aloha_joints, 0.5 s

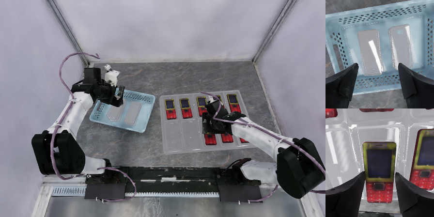R joints 29 74 38 -32 9 26, 222 -199 49, 42 4 -91, 1 -100 -4, 55. L joints 1 82 65 -39 14 20, 345 289 152, 55 -23 -80, -38 -92 0, 79. Camera -111 18 857, 50 3 -87, 1 -100 -3
[0.010, 1.435, 1.140, -0.681, 0.236, 0.352, 0.89, 0.507, 1.286, 0.670, -0.553, 0.160, 0.461, 0.62]

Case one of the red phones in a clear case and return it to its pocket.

[0.036, 1.548, 1.238, -0.778, 0.168, 0.321, 0.90, 0.522, 1.321, 0.630, -0.451, 0.209, 0.444, 0.45]
